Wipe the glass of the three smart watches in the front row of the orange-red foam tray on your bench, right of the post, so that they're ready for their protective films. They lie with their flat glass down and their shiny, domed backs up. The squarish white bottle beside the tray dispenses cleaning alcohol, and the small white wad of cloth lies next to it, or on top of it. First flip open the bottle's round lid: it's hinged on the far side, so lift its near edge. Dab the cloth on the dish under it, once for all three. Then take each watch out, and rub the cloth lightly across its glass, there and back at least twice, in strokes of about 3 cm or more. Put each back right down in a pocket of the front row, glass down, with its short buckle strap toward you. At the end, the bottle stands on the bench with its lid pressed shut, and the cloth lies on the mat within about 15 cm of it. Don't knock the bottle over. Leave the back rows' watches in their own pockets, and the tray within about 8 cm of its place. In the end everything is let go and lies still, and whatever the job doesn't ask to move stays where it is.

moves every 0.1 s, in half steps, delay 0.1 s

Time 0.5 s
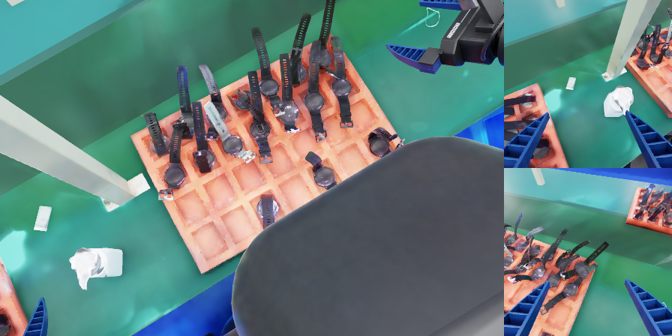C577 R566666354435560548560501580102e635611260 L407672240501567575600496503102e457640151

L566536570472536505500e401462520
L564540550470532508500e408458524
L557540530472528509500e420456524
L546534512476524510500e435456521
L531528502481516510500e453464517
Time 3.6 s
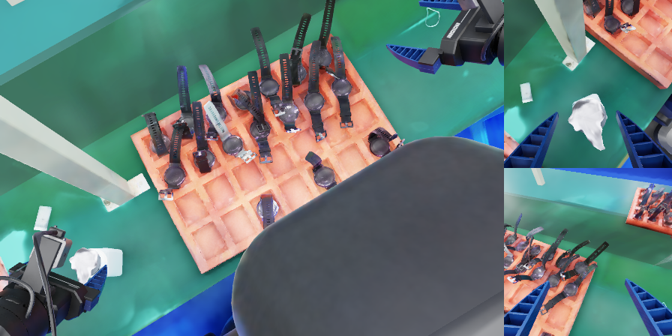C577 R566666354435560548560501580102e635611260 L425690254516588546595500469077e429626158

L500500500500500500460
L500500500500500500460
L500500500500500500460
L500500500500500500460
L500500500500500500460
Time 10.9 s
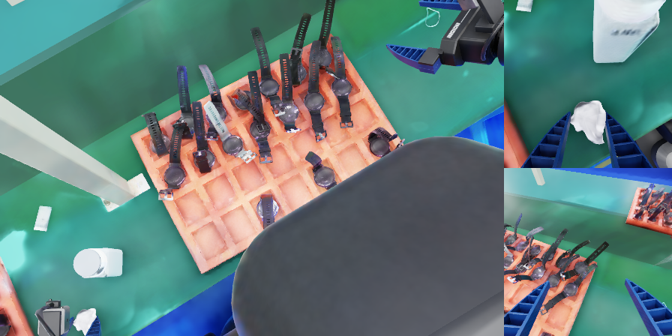C577 R566666354435560548560501580102e635611260 L418718226497588548600501505043e457632144

L500508509
L501510507
L501508507
L501508507
L501508507
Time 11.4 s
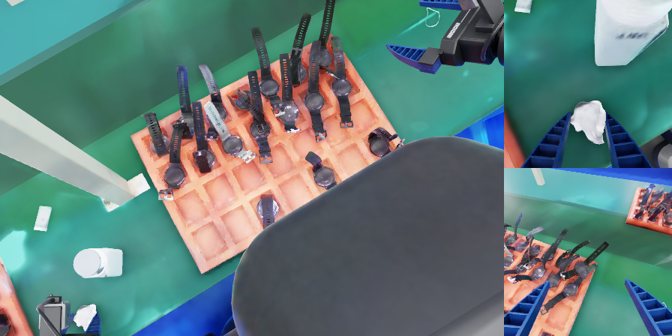C577 R566666354435560548560501580102e635611260 L417719228497588548600501505043e457634145

L501508507
L499506506
L499506506
L501506507
L501506507
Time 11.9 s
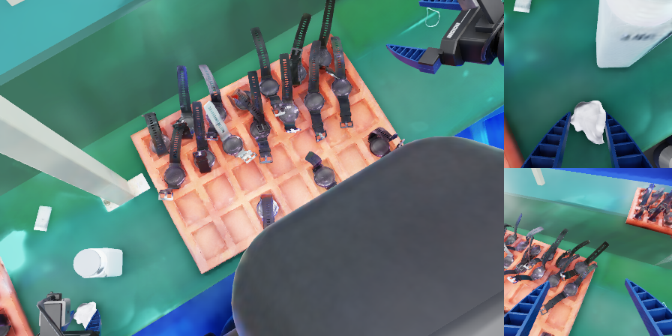C577 R566666354435560548560501580102e635611260 L416720229497588548600501505043e456635146

L501506507
L501506507
L501506507
L502504505
L502502504
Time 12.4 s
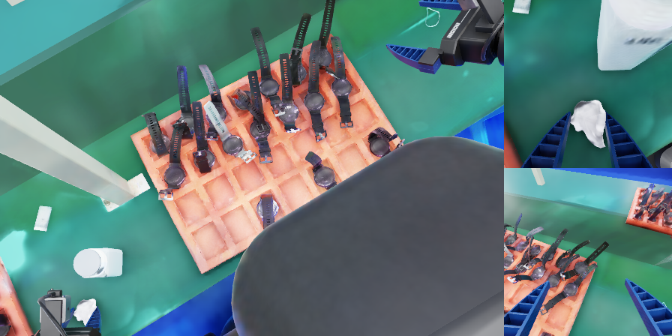C577 R566666354435560548560501580102e635611260 L416721230497587548600501505043e456636147

L503502502
L503502502
L503502502
hold
L500500500500500500534
L500500500500500500534
L500500500500500500528
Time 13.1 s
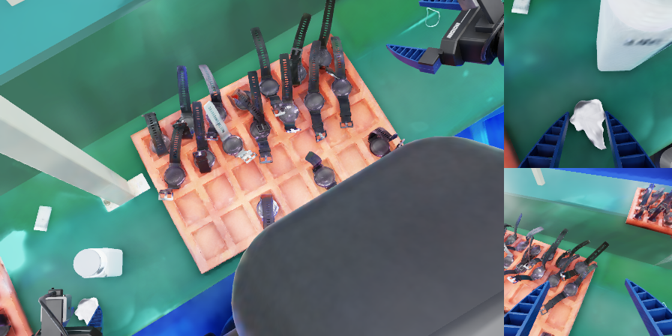C577 R566666354435560548560501580102e635611260 L416722230497587548600501505058e456636148

L500500500500500500508
hold
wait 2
L500486500
L500470500
L497430498
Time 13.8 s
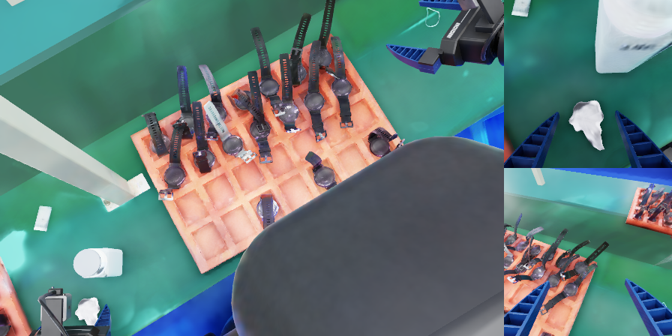C577 R566666354435560548560501580102e635611260 L417720231497587549600500505075e455635147

L498398496
L495386497
L496388495
L496434495
L495480497
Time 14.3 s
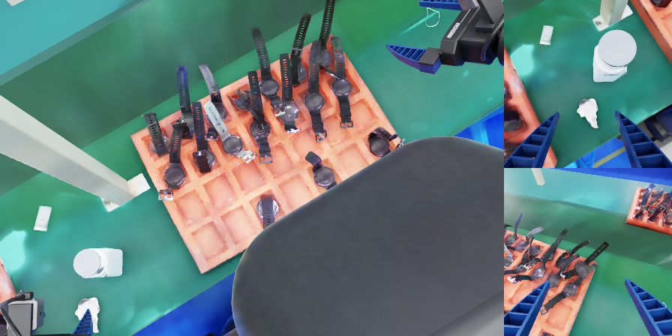C577 R566666354435560548560501580102e635611260 L416694231497587549600501505075e453625141

hold
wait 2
L503502499501498498500e503500499
L507508504507494499500e519502495
L516514509513488501500e540506490
L527520513520482502500e558506487
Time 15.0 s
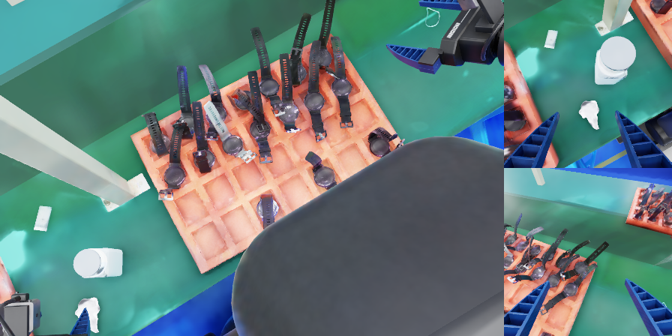C577 R566666354435560548560501580102e635611260 L417695231495585552600501509075e455625140

L532516516524478502500e572504486
L537508516527476501500e585502488
L533496519531474506500e592500492
L530484517532472509500e594494496
L525474512530472508500e590490500
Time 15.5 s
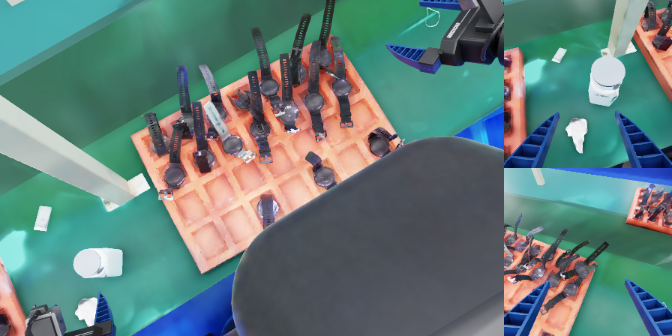C577 R566666354435560548560501580102e635611260 L423695236477569569595502530075e474625138

L520466509527474509500e580488504
L513464505523478508500e568488506
L510468503518484505500e551490508
L504480500510490503500e531494506
L503494499503494502500e512498502
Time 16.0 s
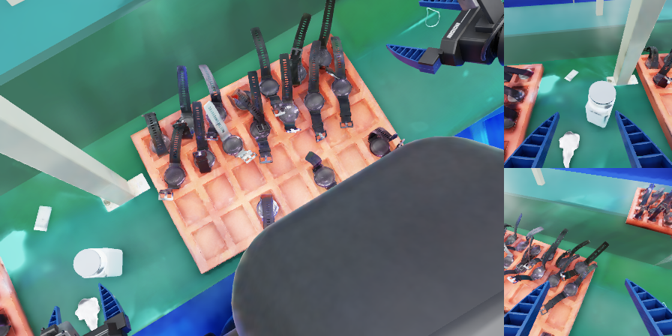C577 R566666354435560548560501580102e635611260 L426687238459551576588500548075e491623139

hold
hold
hold
hold
L498512503
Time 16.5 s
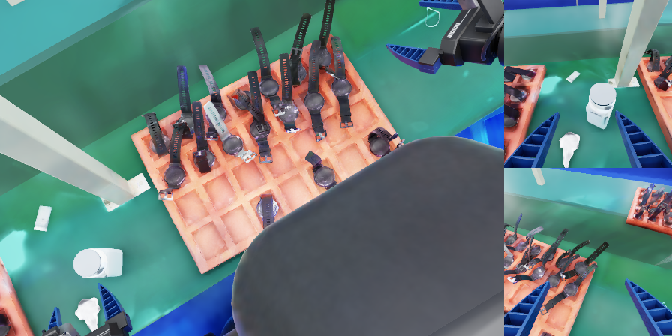C577 R566666354435560548560501580102e635611260 L426686238457550575587500549075e493623139

L496522507
L494526510
L494522510
L491522511
L489522512
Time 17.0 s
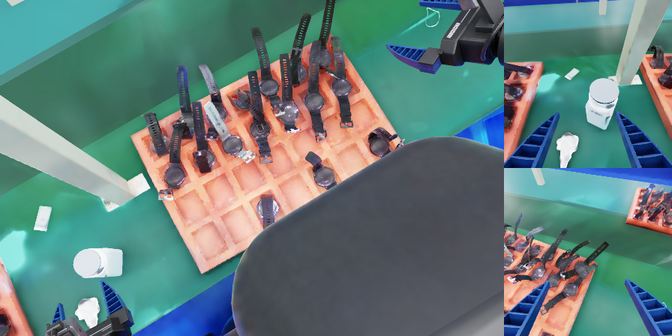C577 R566666354435560548560501580102e635611260 L425692240457550575587500549075e491627141

L489520512
L488510514
L487504515
L486502513
L486500508
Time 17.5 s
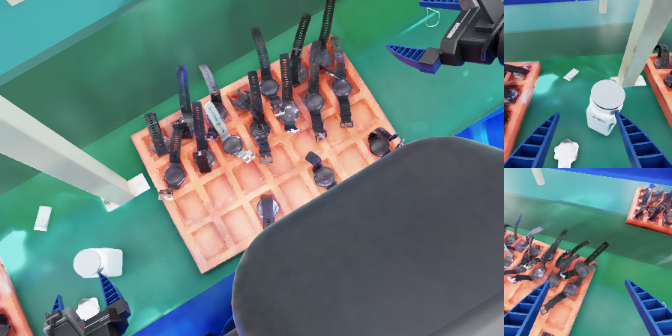C577 R566666354435560548560501580102e635611260 L422695243458550575587500549075e489632143

L491500504e488504500
L495500502
L499492502
L500486500
L498482499
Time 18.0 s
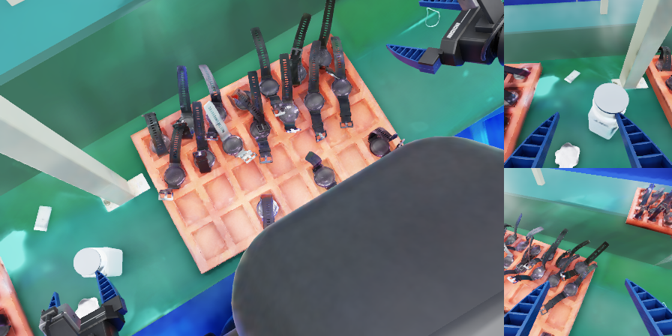C577 R566666354435560548560501580102e635611260 L422694244457550575587500549075e488633143

L497484498
L493478505
L489474507
L480472514
L475472520
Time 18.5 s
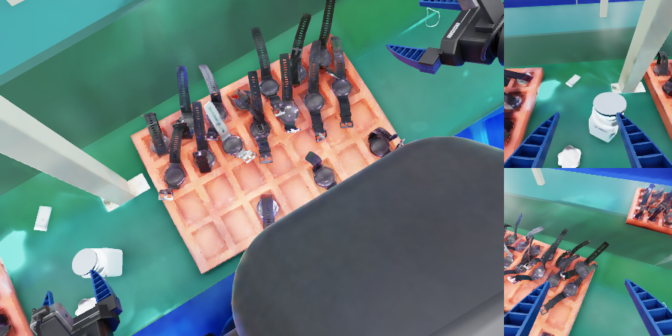C577 R566666354435560548560501580102e635611260 L421689245458551575587500549075e489633143

L474476522
L477482521
L479488518
L478492519
L477498521
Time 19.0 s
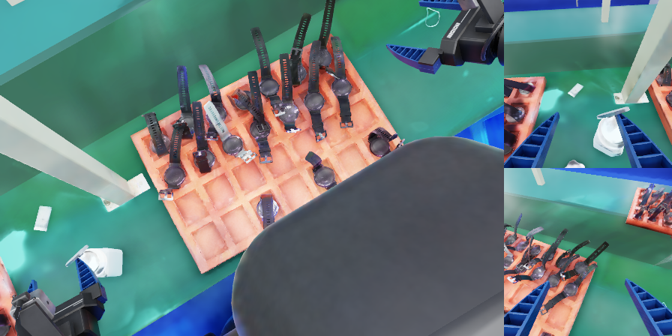C577 R566666354435560548560501580102e635611260 L415685251458550575587500549075e485638147

L480500514e474512506
L485500510e476506502
L490504510
L502496501
L511490488
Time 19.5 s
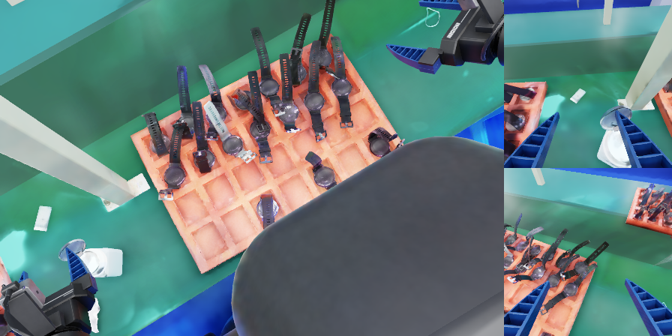C577 R566666354435560548560501580102e635611260 L412685253457550575587500549075e481640148

L517486482
L512490486
L509494484
L508494477
L510496471
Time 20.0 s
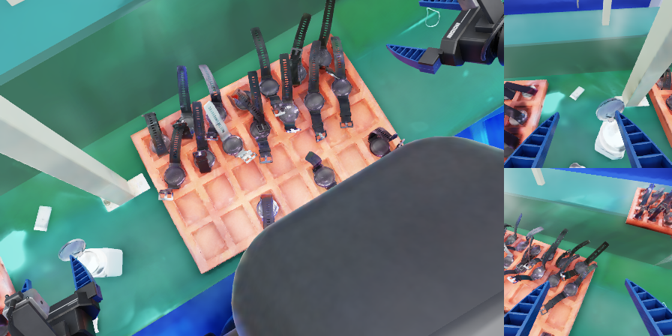C577 R566666354435560548560501580102e635611260 L415682249457550575587500549075e484635144

L509496473
L508496474
L507494476
L503496483
L499498486
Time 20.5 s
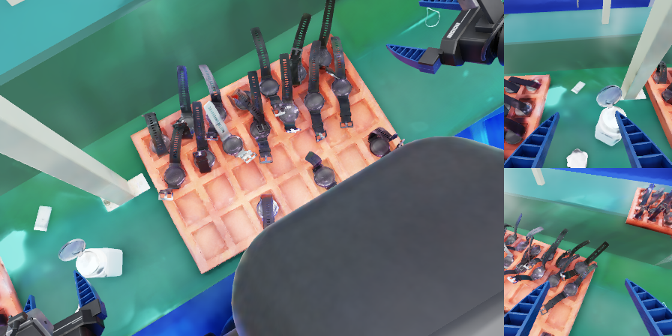C577 R566666354435560548560501580102e635611260 L418682243457550575587500549075e486628140

L500498484
L499500481
L499500481
L498500483
L499502486
